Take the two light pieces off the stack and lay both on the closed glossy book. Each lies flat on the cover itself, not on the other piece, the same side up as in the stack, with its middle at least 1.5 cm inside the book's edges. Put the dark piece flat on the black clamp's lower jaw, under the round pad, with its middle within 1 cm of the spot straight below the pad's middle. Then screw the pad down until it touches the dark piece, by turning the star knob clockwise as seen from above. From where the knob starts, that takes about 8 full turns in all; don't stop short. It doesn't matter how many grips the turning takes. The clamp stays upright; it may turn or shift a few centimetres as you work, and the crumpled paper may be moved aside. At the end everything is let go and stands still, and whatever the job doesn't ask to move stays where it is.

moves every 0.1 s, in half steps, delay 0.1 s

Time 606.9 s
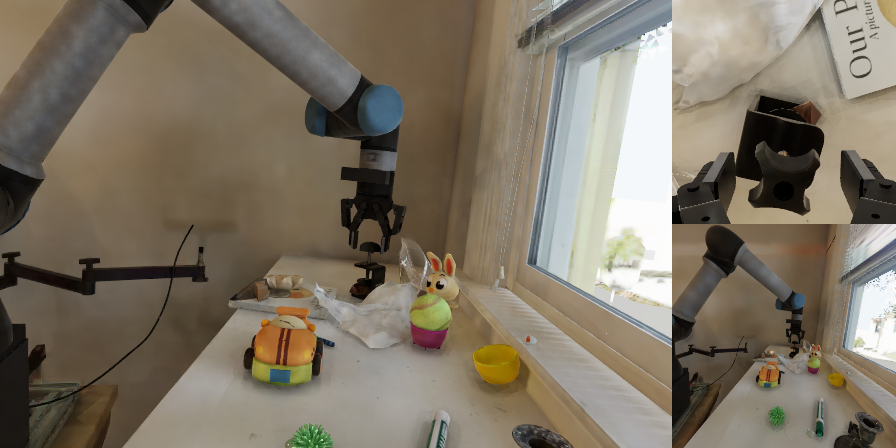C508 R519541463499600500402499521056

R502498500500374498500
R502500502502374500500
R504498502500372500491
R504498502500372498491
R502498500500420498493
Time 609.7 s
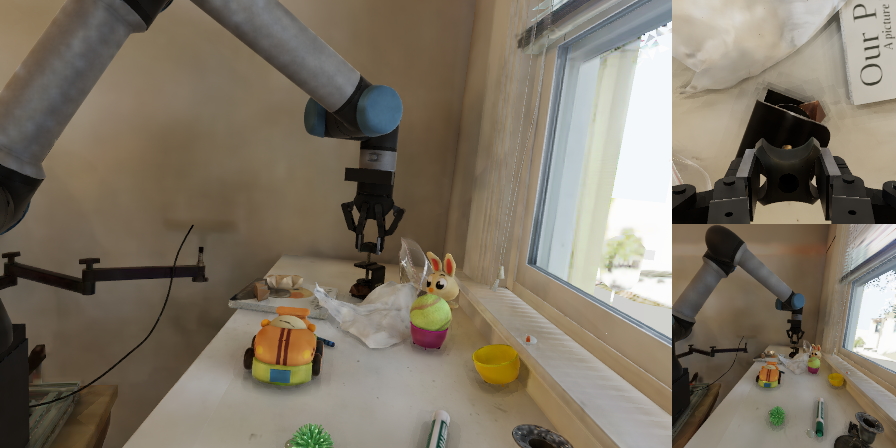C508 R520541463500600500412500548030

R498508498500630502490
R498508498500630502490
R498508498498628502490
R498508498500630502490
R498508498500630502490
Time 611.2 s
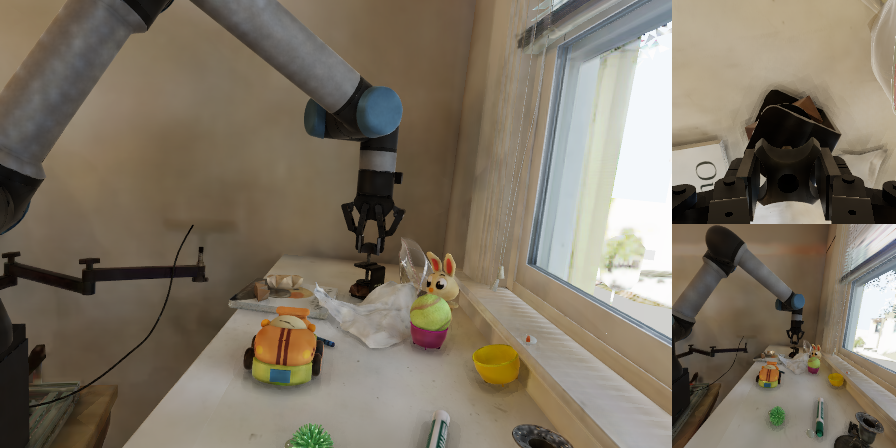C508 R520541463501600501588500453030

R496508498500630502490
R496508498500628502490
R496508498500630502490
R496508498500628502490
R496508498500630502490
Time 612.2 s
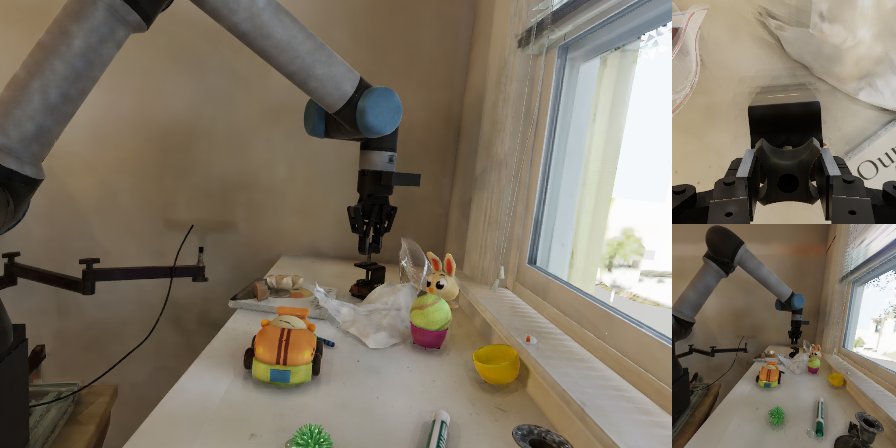C508 R520541463501600500415501447030

R496508498500630502490
R496508498500628502490
R496508500500630502490
R496508500500628502490
R496508498500630502490
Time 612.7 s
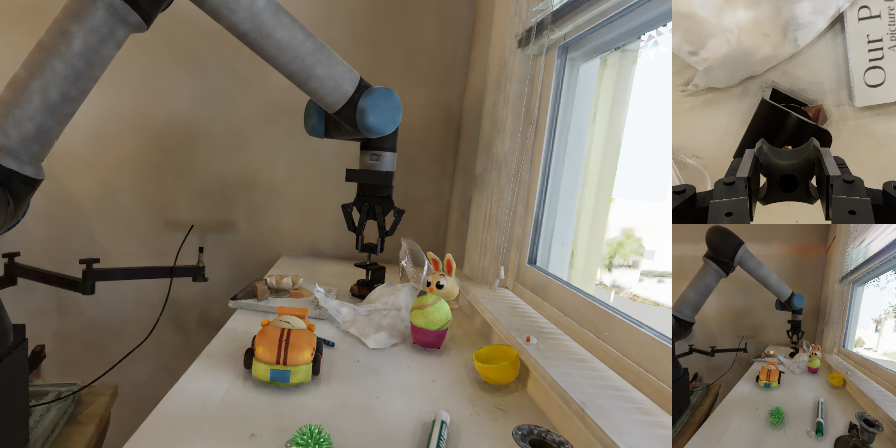C508 R520541463501600500411501546030

R496508498500630502490
R496508498500630502490
R498508498500628502490
R498508498500628502490
R496508498500630502490
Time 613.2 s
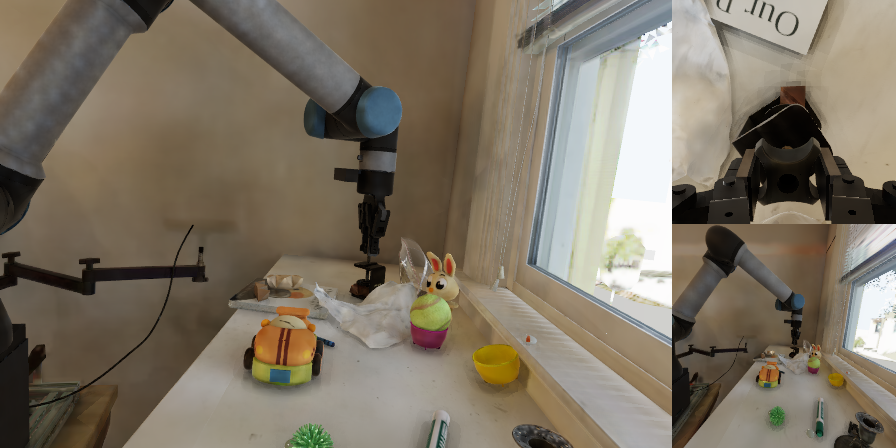C508 R520541463501600500495500600030

R496508498500630502490
R498508498500630502490
R498508498500628502490
R496508498500630502490
R496508498500628502490
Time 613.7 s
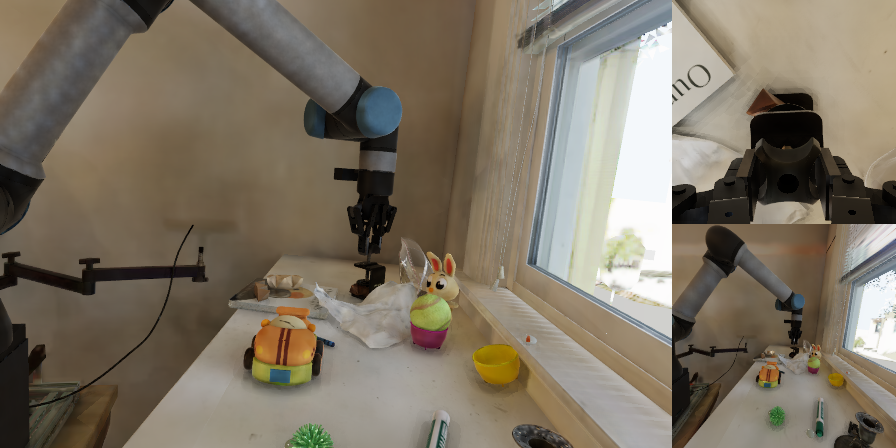C508 R520541463501600500584499554030

R498508498500630502490
R498508498500628502490
R498508498500630502490
R496508498500628502490
R496504498500582502526
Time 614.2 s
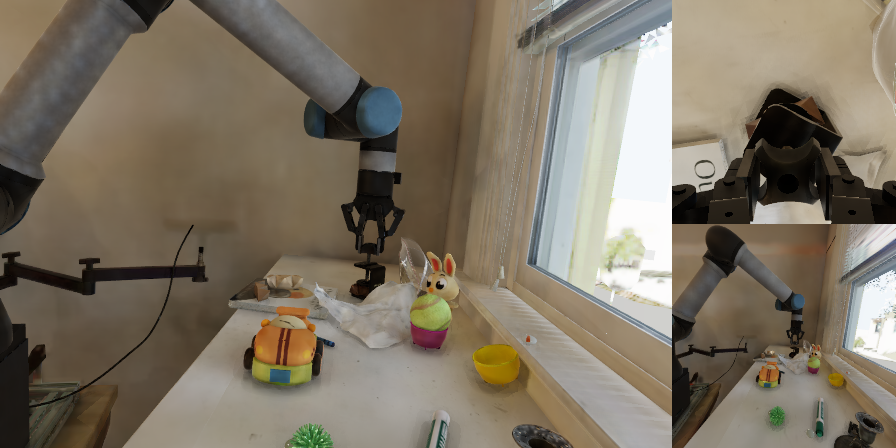C508 R520541463501600500589499455030

R498500498500534502526
R498500498500500502526
R498502500500500502518
R498502500500500502506
hold
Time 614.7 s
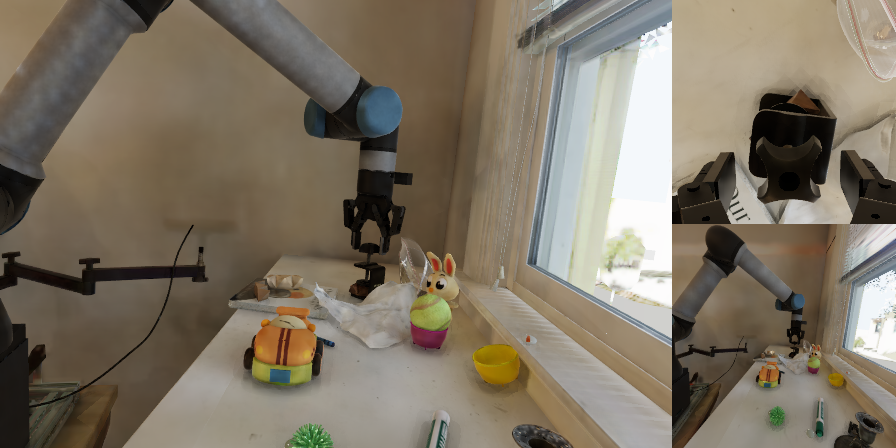C508 R520541463501600501582500442057

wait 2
R498502498498454500500
R500502498498406500500
R500502500500374500500
R500502500500374502500
R500502500500374500500
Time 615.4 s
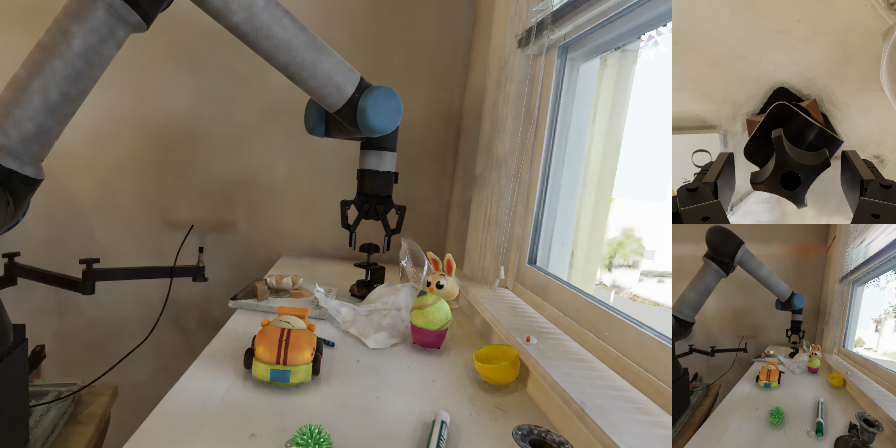C508 R519541463500600500600500505057

R500502500500374500500
R500502500500374500500
R500502500500374500500
R500502498500374500500
R500502500500374500500
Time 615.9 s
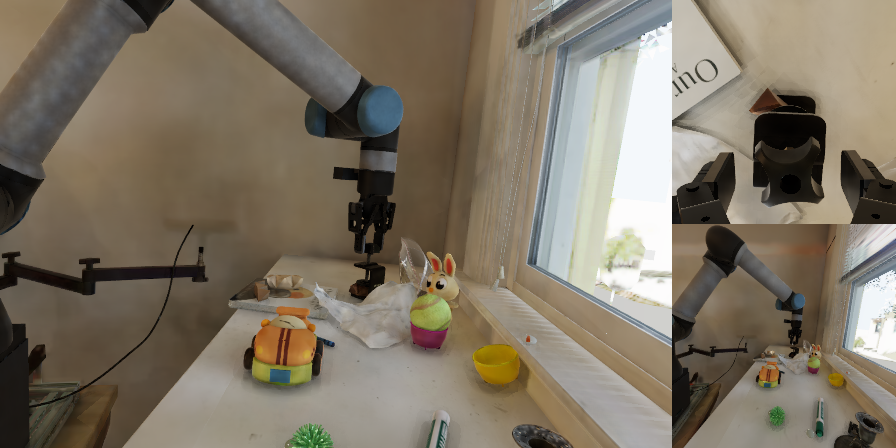C508 R519541463500600500548500588057

R500502500500374500500
R500502500500374500500
R500502500500374500500
R500502500500374500500
R500502500500374500500
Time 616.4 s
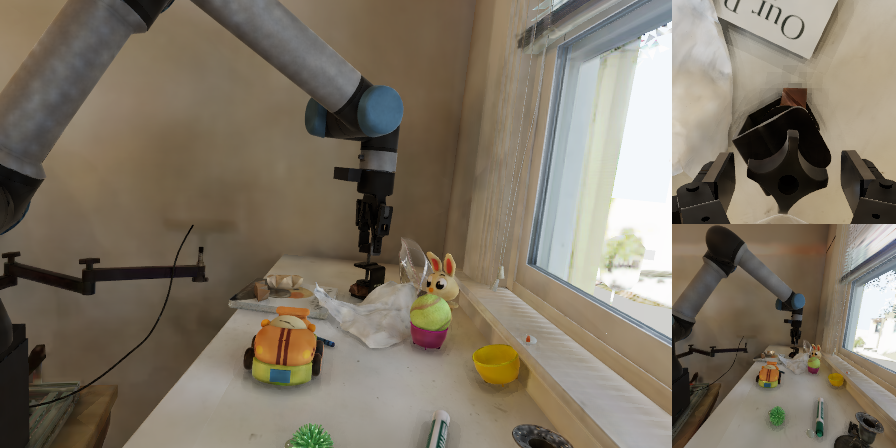C508 R519541463500600500450500587057

R500502500500376500500
R500502500500374500500
R500502500500374500500
R500502500500374500500
R500502500500376500500
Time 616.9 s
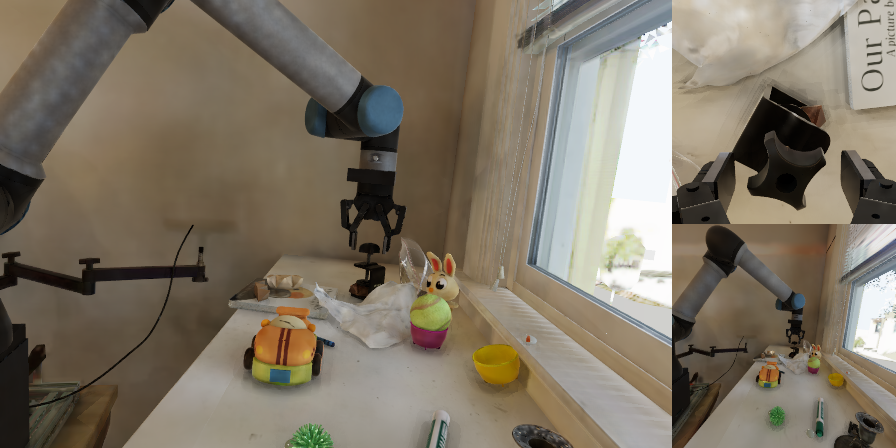C508 R519541463500600500400500503057

R500502500500374500500
R500502500500374500500
R500502500500374500500
R500502500500374500500
R500502500500374500500
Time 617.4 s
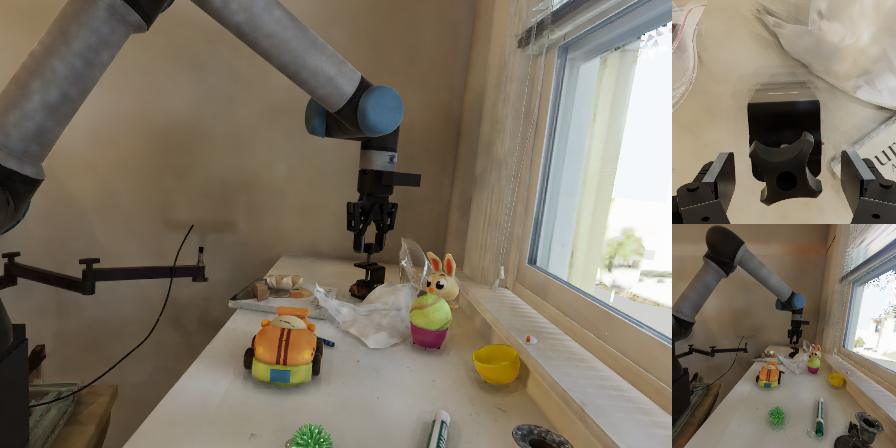C508 R519541463500600500445500417057

R500502500500374500500
R500502500500374500500
R500502500500374500500
R500502500500374500500
R500502500500374500500
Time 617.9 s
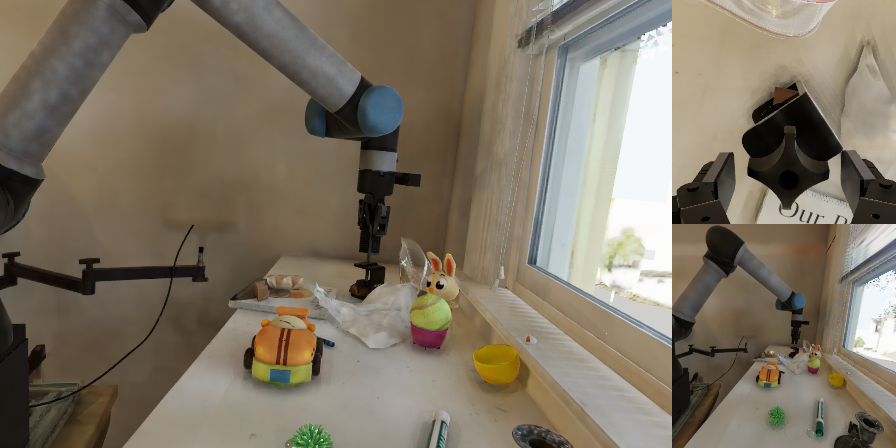C508 R519541463500600500542500409057

R500502500500374500500
R500502500500374500500
R500502500500374500500
R500502500500374500500
R500502500500376500500
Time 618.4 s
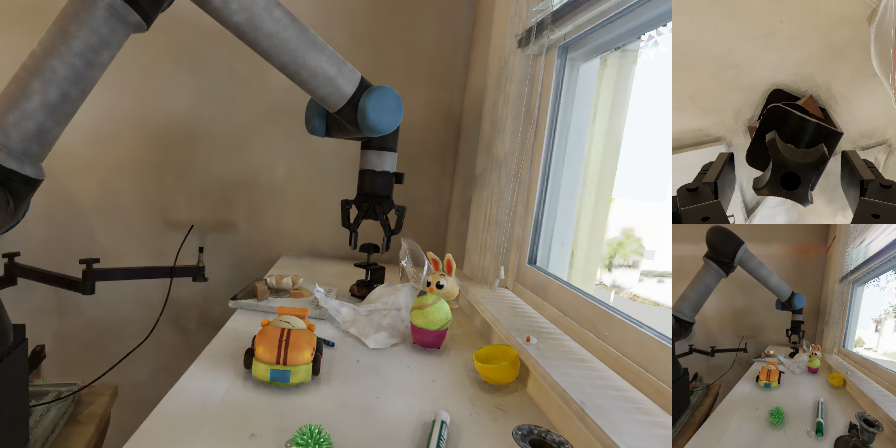C508 R519541463500600500599500488057

R500502500500374500500
R500502500500374500500
R500502500500374500500
R500502500500374500500
R500502500500374500500
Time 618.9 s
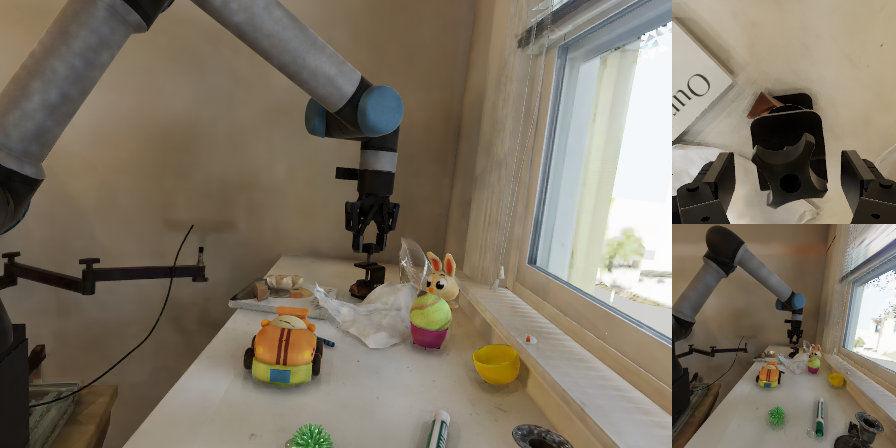C508 R519541463500600500563500578057

R500502500500374500500
R500502500500376500500
R500502500500374500500
R500502500500374500500
R500502500500374500500
